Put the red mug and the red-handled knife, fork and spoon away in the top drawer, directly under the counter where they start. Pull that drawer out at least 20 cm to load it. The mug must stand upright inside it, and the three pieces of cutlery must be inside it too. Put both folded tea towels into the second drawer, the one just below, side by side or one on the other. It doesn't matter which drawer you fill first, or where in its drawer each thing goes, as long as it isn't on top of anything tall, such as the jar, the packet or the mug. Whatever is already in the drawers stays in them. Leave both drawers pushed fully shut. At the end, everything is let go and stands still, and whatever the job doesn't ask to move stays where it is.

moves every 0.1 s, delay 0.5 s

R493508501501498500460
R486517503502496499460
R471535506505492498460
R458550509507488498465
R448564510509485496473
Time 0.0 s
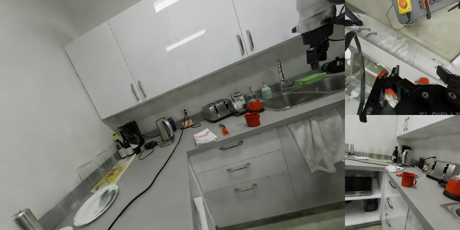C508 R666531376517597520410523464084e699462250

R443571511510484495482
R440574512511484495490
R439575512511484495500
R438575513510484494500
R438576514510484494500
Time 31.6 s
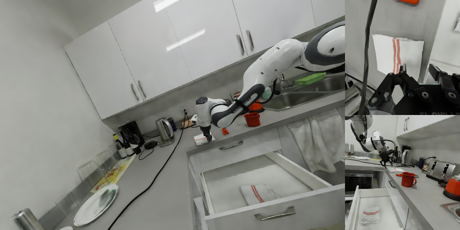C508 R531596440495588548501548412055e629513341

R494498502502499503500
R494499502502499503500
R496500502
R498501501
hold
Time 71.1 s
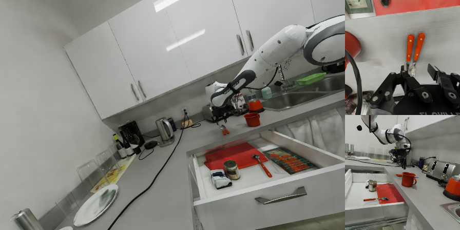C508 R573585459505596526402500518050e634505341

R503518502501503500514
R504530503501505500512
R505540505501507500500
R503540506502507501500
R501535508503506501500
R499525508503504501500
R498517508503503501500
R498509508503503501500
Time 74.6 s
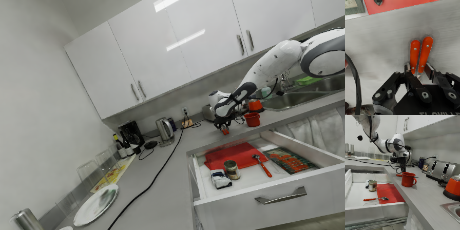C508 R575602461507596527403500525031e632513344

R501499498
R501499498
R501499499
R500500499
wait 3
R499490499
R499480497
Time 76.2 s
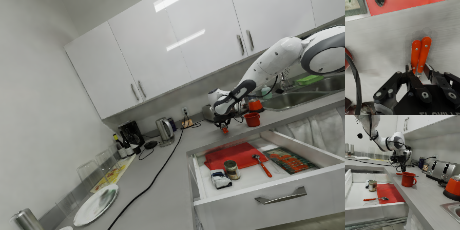C508 R575597460507596527403500525030e632509342

R509497398
R510495401502501502490
R509493403502501502490
R507498411503501503490
R505504419503501504490
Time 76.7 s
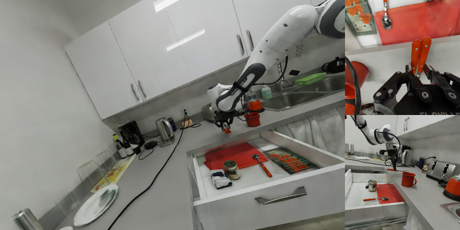C508 R570590431509597525403502524030e633487326

R505524441503501504490
R504541460502501504490
R504562485503501504490
R501577503503501503490
R498587515504501503490
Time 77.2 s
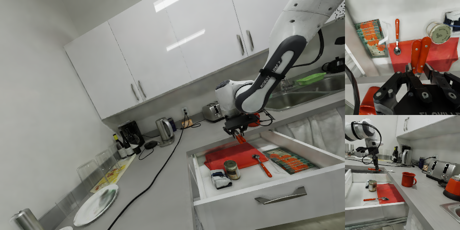C508 R570591398511596524403505524030e637473311

R494593522504501503490
R491587525503502503490
R487578526502502504490
R484561525502502504490
R483547523502502505490
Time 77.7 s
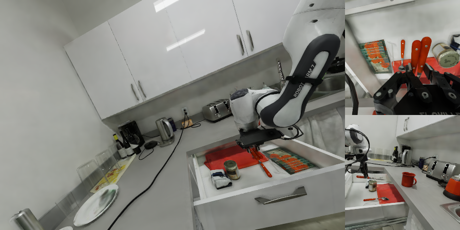C508 R573608382510597524403504524030e636473307

R483536520503502505490
R484529516502501505490
R485520514502501505490
R486513512502502505490
R487507512502502505490
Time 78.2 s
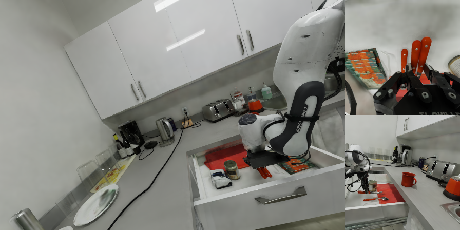C508 R576638385511596525403505524030e622490314

R488506512502502505490
R489506511502502504490
R489506511502502504490
R491506510501501503490
R495505507
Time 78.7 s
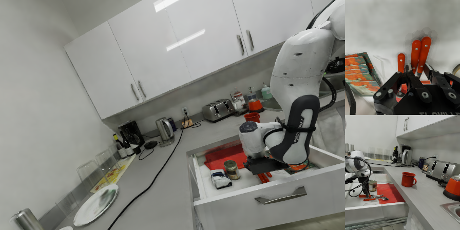C508 R575644387511596525403505524030e619496316

R498504504
R500503501
hold
R500500498
R501500497
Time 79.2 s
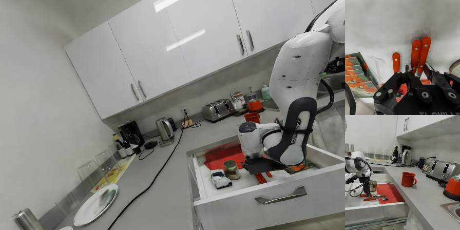C508 R572645389508596526403501525030e618497317

R501500497
R501500497
R501500497
R501500498
R501499498
R501499499
R501499499
R501489498500500500515
R501479498500500500515
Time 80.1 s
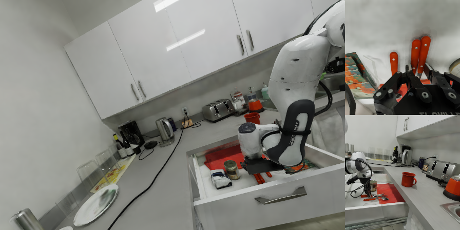C508 R572646390507596527403500526030e618499317

R501455497499500500515
R502431497499499500509
R504409496498499499500
R508395495497499499500
R511390494496499499500
R513391493495499499500
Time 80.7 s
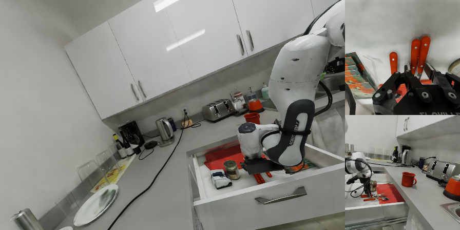C508 R571644390507596527403500525043e620495317

R518394496495499499500
R520398499495499499500
R528407511494498500500
R536415522493497500500
R546433540492496501500
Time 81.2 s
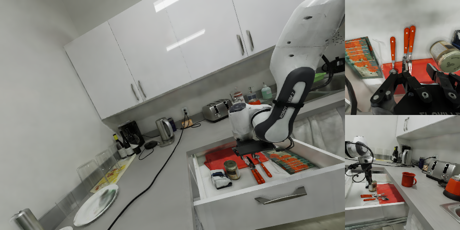C508 R568613391505597524403500522044e631479312

R553448554491496501500
R558467564491496500500
R560481569491496500500
R558490571492496500500
R555495572492496499500
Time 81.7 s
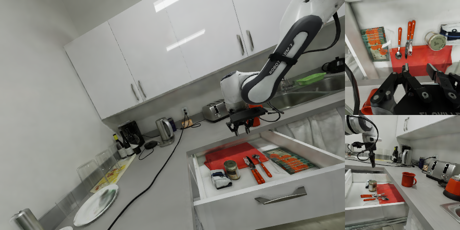C508 R574582396504598518402501519044e647466309

R547498566493497499500
R539498561494497498500
R528498549495498498500
R520497539497498498500
R511496525
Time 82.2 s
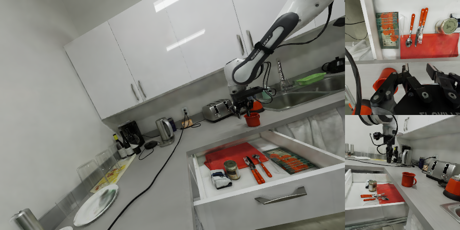C508 R599571420499600506401499511044e654467317

R505496515
R502495508
R502495505499502498500
R503495504499502498500
R504495504499502498500
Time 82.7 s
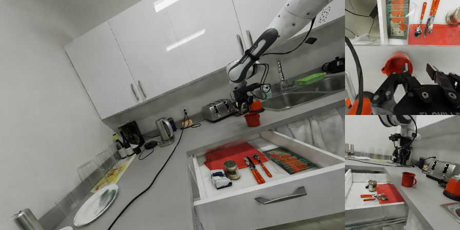C508 R610572437498600500400498507044e653473327

R504496504
R504497504
R503499502
hold
hold
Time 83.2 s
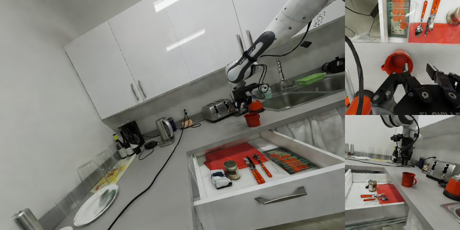C508 R610571438499600499400499506044e653474329

R498500499
R498500499
hold
hold
hold
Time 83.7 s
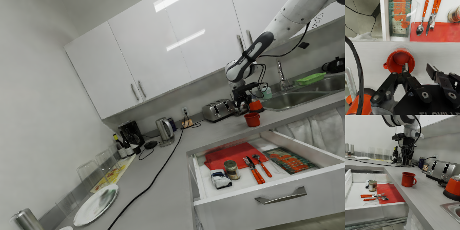C508 R611570439500600499400500507044e652475329

hold
hold
hold
hold
R502507504
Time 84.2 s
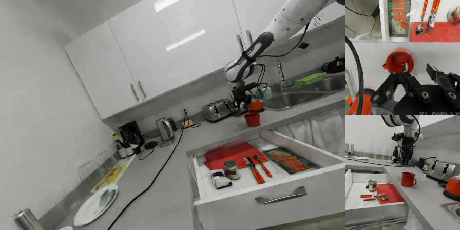C508 R611570439500600499400500508044e652476330

R504515509
R505526513
R505534516
R503539516
R500541514502499502500
R498536512503498502500
R497530509503497502500
R497518507502497503500
R497509505502497503500
R496502504502497504500
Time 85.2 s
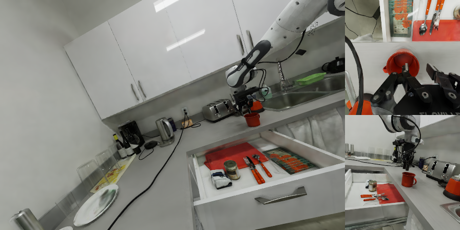C508 R613580440502600498401502510044e650479333

R496500504502497504500
R496500504502497504500
R497500504502497503500
R498500502501497503500
hold
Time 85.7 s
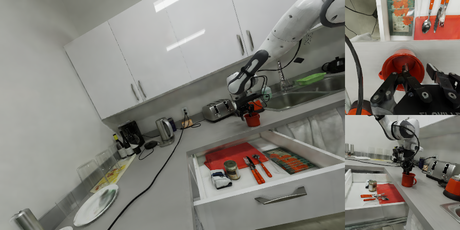C508 R613589442503600498401504511044e648483335

hold
hold
R500499497
R500499497
R500498497
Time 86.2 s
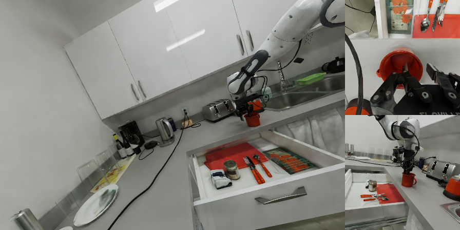C508 R612589443501600500400501509044e648483336

R501498498
R501498498
R501498499
hold
hold
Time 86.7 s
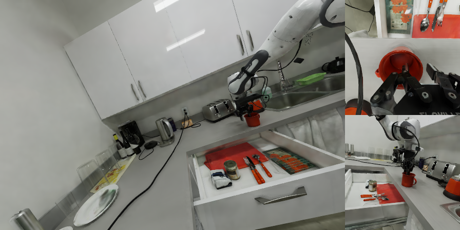C508 R612589443500600500400500508044e649483336

hold
hold
hold
R500501500500500499460
R500501500500500499460
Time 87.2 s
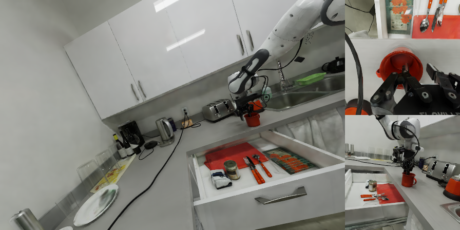C508 R613589443500600500400500508044e649482336

R500501500500500499460
R500501500500500499466
R500501500500500499475
R500501500500500499483
R500501500500500499490
R500501500500500499490
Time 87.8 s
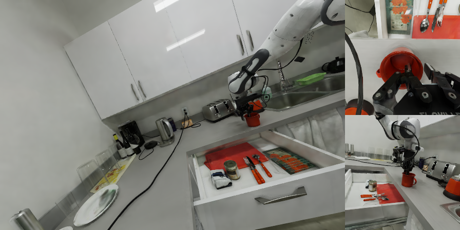C508 R613589443500600500400500508029e649482336

R500501500500500499490
R500490499
R500479497
R492469489
R485459482
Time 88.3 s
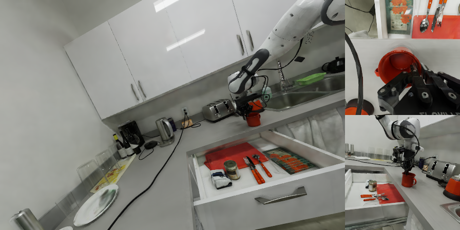C508 R612589443500600500400500508010e649482335

R468466466
R454477452
R443489441
R438497435
R436500435
R435500437
R436499440502503500490
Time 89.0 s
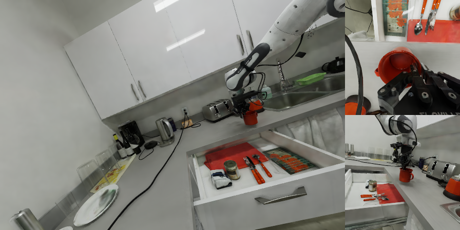C508 R604581438499600500400499506010e648479331

R436498442502503500490
R435498444502503501490
R434498445502503501490
R433500447502503500490
R432503449502502500490
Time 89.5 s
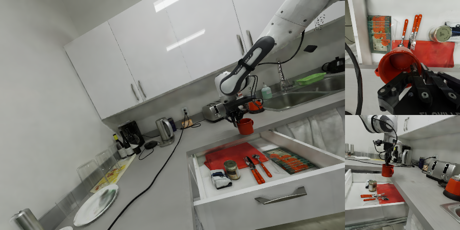C508 R578582414501600498400501506010e642476322

R433517454503502500490
R434531459503502500490
R445555472503503499490
R456573484502503499490e462547512
R471586499502503500490e465552518
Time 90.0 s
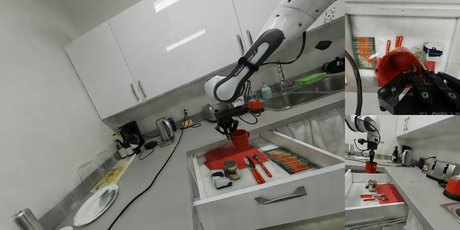C508 R549583386500600498400500506010e634477313

R482592509502503500490
R489582514502503501490
R491571515501503501490
R490551514501503502490
R488535512500503502490
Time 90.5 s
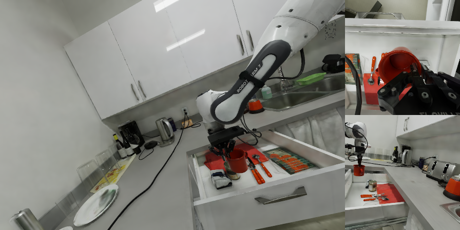C508 R533599369501600498400501506010e625485310

R488524510500503502490
R488519509500503503490
R489512508500503503490
R490507508500503503490
R491502508499503502490
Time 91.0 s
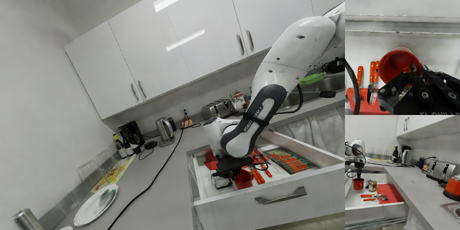C508 R532630370503600500400503506010e615500315

R492501507499503502490
R492501507499503502490
R493501506499503502490
R494501506
R496501504
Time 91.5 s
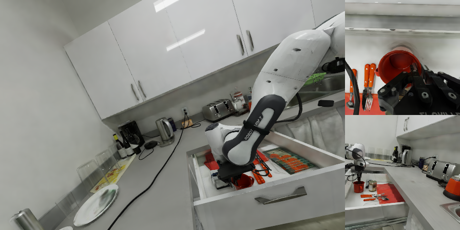C508 R531634370502600501400502506010e614505316

R498502502
hold
R501502498
R502502498
R502502498
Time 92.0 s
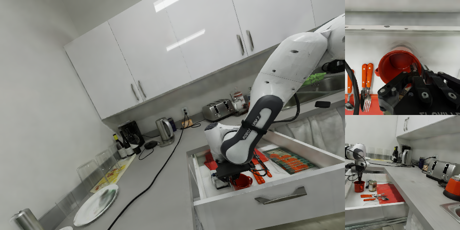C508 R529634372500600500400500508010e614506317

R502502498
R502502498
R502502498
R502502498
R502502498
R502491498500499499530
R502481499501498498530
R502456499502495498530
R501431501504493498521
R501415493506490497514
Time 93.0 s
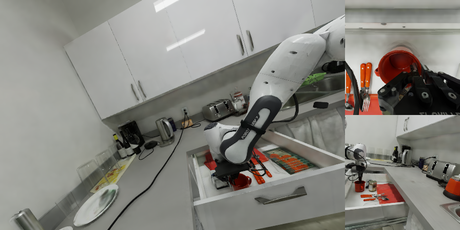C508 R529634372500600500400500508010e614506318

R504408485506488496505
R508424465511477491500
R511443448515466486500
R512464428517457480500
R512477415517453476500
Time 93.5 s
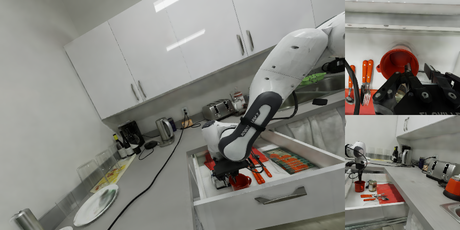C508 R527625372502600502400501503040e615502315

R511486418516454473500
R511490428514455472500
R510506451511463475500
R508522471508470478500
R506547494505477482500
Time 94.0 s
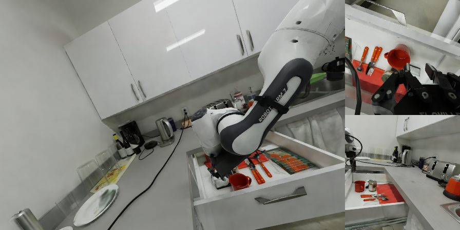C508 R525607352514596523408521467039e616491302

R503565508504481483500
R499567515503484486500
R494562515503486488500
R491541518502489492500
R489522522501491495500
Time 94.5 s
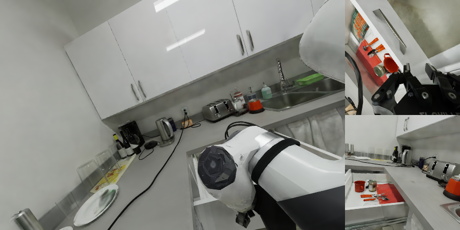C508 R527611328526586544439550439039e613493287

R488504524500493498500
R489493523499495499500
R490489521499496500500
R492490520499496500500
R494491521500495500500
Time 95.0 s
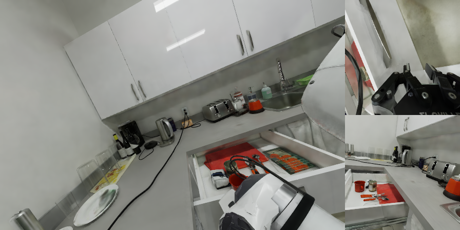C508 R531636330533579552457561434039e605510285

R495493523500494500500
R497493539503491500500
R498493556506488500500
R500492578509484499500
R502491595512482499500
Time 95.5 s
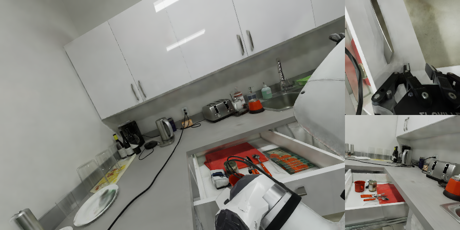C508 R530637336533578553459562433039e603514287

R504490605513480498500
R505489608514480497500e502504525
R505489606514480496500e501508525
R504488601514481496500
R503488597514482496500
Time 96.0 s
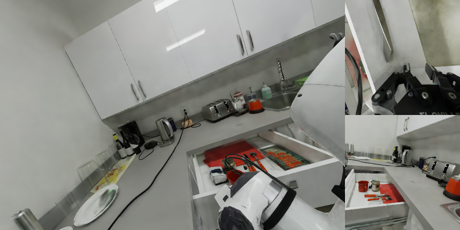C508 R530638346529574560465567434039e603515289

R502488593514482496500
R500488592515483497500
R499489592516484497500
R497489590516485497500
R496489587516485497500
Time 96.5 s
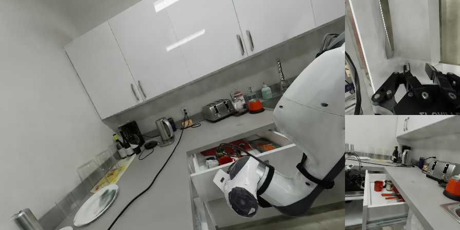C508 R533638382517561577482579442039e603519296

R495488576514487498500
R493488564512489499500
R491489549507492500500
R489490537504494500500
R489490528501495501500
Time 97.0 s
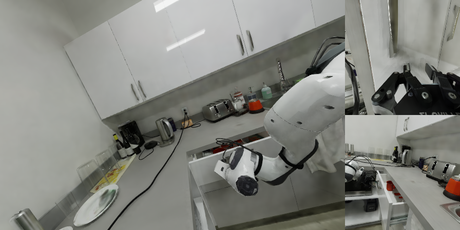C508 R537638412505545589497589455039e603529304

R489490523500496500500
R491489521500496500500
R493489520500496499500
R494489519500497499500
R495489518500497498500e507498516
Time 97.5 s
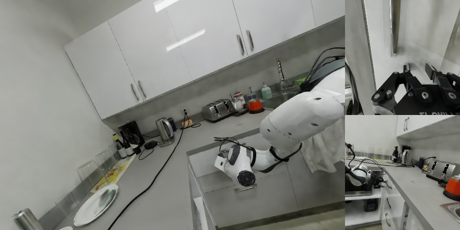C508 R538637432498535594502594466039e606541312

R496489516499497498500e507497516
R497489515499497498500
R498488514
R498487513
R498487513
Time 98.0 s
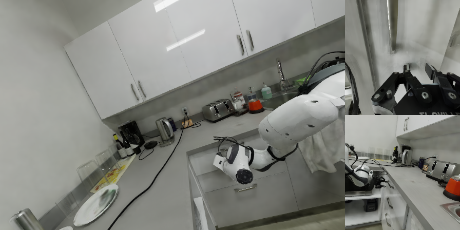C508 R537637435497534594501594466039e607544315

R498488513
R498488513
R498488512
R498488511
R498488511
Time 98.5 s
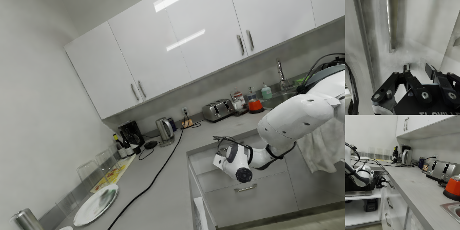C508 R536638437495534594501594466039e609544317

R498488510
R498488510
R499490508
R499491506
R500493504
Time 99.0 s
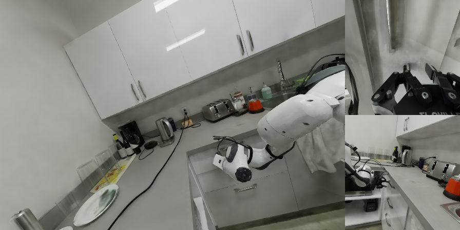C508 R536638438495534594501594466039e609545318

R501494504
R502495504
R503495504
R503495504
R503496504
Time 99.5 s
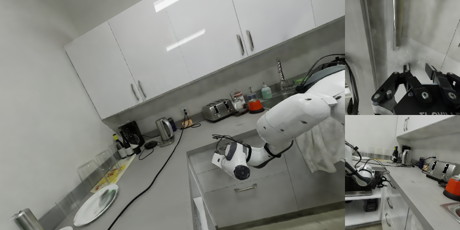C508 R535636439494534594503594466039e609545319

R503496504
R503496504
R503496504
R503495504
R503495504
R502491492
R501487481
R500480461
R500476441
R501479435
R505482438500503501500
R513487457500504501500
R518492475501504501500
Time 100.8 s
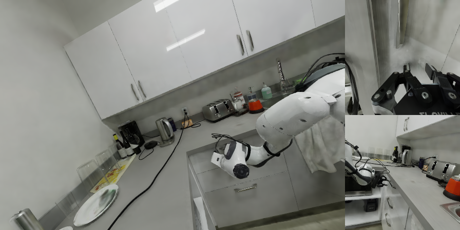C508 R534634439494534594504594466039e609543318

R519495487501504501500
R518496493502504502500
R514496492502504502500
R510496491502503502500
R508496491502502502500
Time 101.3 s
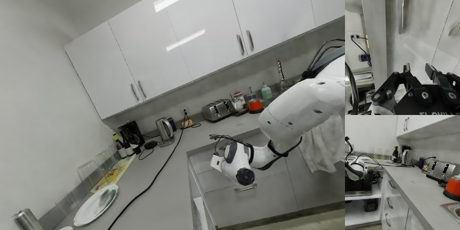C508 R530628423492536593506593465039e604532307

R507497492
R506499496
R505500499
R503501502
R500501503
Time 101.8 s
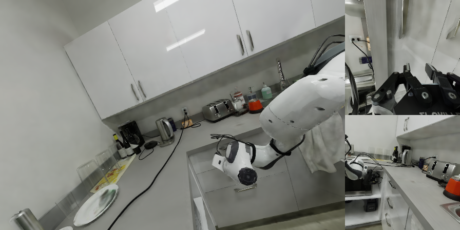C508 R533627422494535593504594465039e604529305

R499501503
R497501502
R497502501
R497502501
R497502501
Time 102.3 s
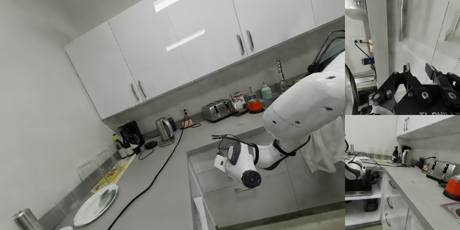C508 R535627420495534594503594466039e603528302

R497502501
R497502501
R498502501
R498502501
R499503501
R499503500
R499504499
R499503499
R499502499
hold
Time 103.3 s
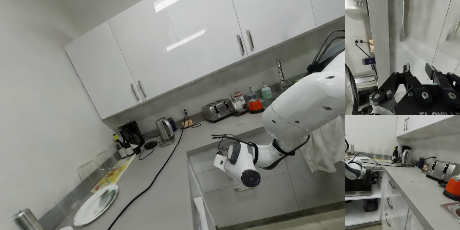C508 R534626421495534594502594466039e603528303

hold
hold
hold
hold
hold
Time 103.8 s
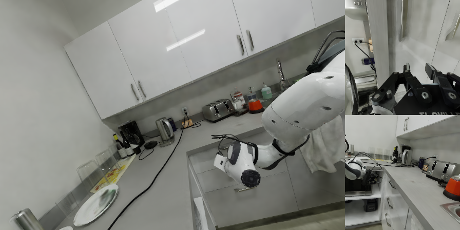C508 R534627420495534594502594466039e603528303

hold
hold
hold
hold
hold
